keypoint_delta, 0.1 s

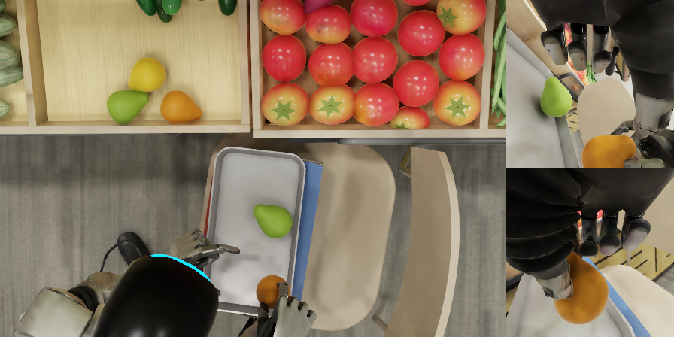R -80 1159 -298, -37 88 29, -61 0 -79, 34, tips -7 -87 141, -9 -133 139, 5 -90 98, 16 -92 90, 31 -98 80. L -163 1136 -248, 89 26 -37, 42 -14 90, 68, tips -24 65 139, -23 152 133, -3 95 93, 11 99 86, 25 101 78. Camera 1457, -10 99 -6, 100 10 0

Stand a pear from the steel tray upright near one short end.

R498500500495499495503499505t500500500i500500500 L500500500498501496502499504
